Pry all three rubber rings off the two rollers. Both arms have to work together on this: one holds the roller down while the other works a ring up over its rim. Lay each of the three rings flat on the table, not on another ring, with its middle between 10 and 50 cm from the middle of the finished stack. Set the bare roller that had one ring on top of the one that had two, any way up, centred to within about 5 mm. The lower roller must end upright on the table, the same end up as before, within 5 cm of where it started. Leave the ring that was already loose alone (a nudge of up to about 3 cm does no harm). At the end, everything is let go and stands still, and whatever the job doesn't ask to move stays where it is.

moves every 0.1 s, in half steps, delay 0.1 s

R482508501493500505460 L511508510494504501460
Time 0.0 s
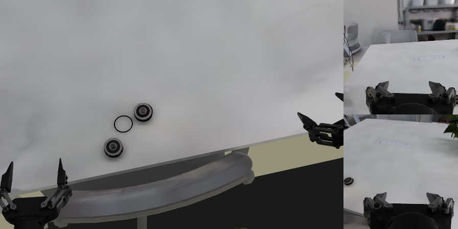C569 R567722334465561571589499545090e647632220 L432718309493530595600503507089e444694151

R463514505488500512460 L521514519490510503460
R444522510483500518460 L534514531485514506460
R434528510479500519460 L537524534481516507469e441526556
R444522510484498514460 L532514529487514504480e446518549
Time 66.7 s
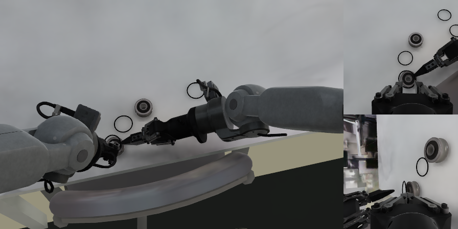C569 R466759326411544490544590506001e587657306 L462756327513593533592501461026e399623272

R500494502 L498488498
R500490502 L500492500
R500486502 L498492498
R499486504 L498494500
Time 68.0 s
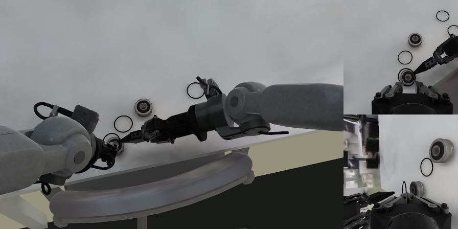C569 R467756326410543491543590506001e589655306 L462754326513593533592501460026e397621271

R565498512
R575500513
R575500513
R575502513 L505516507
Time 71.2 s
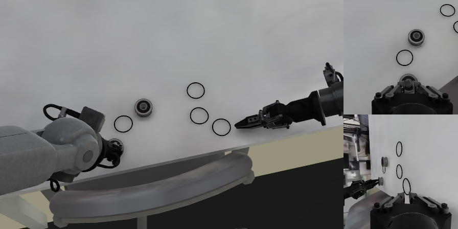C569 R534762337410543491543590504012e603654300 L463762329514594532591501458019e401628274

R533458511 L506470515502512500490
R533458511 L511478524502512500490
R538448506 L519478533502520500490
R547438513 L519472547504522499490
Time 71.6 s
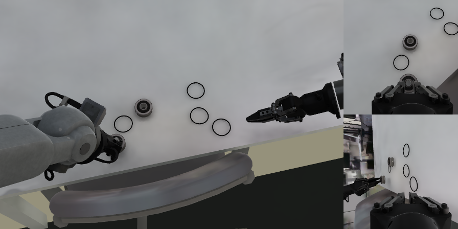C569 R541752338410543490543590504012e608646299 L466758333518594530585500447019e402625275

R531460511 L507480535502512500490
R521470507 L509488536502514500490
R520472503e504472503 L520490539502520500490
R521472507e502472502 L516488545502518500490e541482526
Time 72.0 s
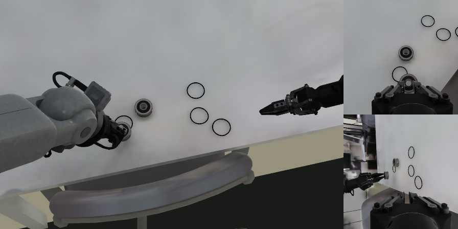C569 R546745339410543491542590504012e612641298 L470756339522594527577500437019e406622278

R516482504 L509490536502512500490e533482521
R504488503 L503494533504510503490
R504496501 L506498525502508500490
L511498524502508498490
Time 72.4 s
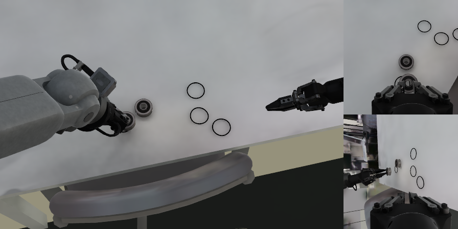C569 R548743340410543491543590505012e612638298 L472755344524594526572501430019e412621281

L507500521502508500490
L508500517502506500490
Re491492509 L508502515502506500490
Re489492508 L506506513500508498490
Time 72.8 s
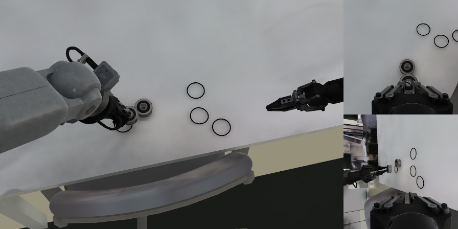C569 R549743340410543492543590504012e612638298 L473756347525593525568501427019e414622283

L504504511
R495498503 L501500510
L503496507
L503496505
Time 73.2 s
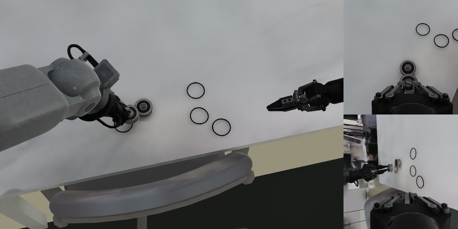C569 R548743340410543491543590505012e611637299 L473757348526593524567500426019e415622284

L503496505
L503496505
L504496503
L502498502
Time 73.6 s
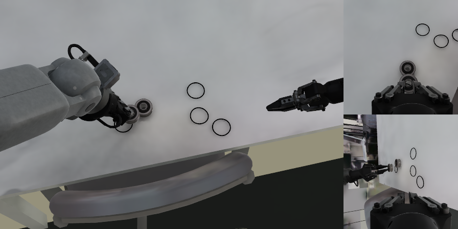C569 R548743340410543491543590505012e611637299 L473757348527593524567500425019e416623284

hold
L514498512
L527498524
L532500529
L528502528
L517504521
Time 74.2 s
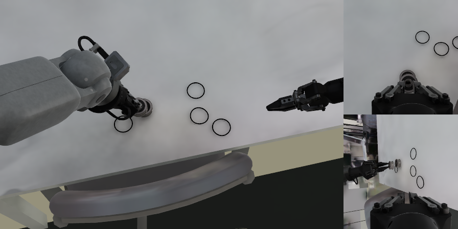C569 R548743340410543491543590505012e611637299 L479757353527593524566501425019e420624286

L512506514
L503510505
L500510498e494516497
L498508498e492516497
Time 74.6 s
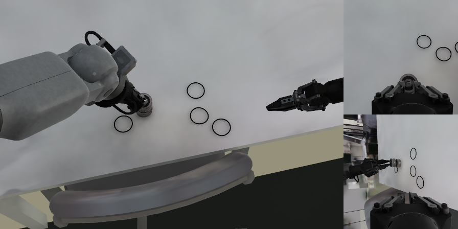C569 R548743340410543491543590505012e611637299 L481758355527593524566501425019e423626287

L496508499
L496506501
L498504500
L498502500500500502514
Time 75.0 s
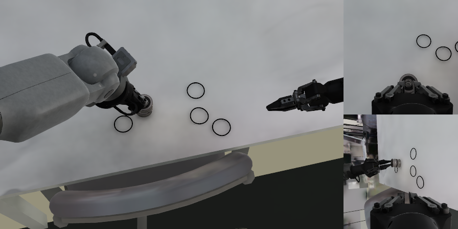C569 R548743340410543491543590505012e611637299 L481759355527593524566500425019e422628287

L498500498500500502510
L498498498500500500507
L496498497
L496488497
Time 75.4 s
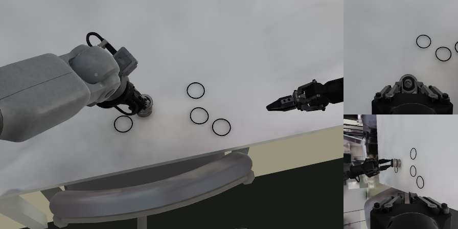C569 R548743340410543491543590505012e611637299 L481758355527593525566501425028e422627287

L498478498
L491462493
L486450486
L473442476
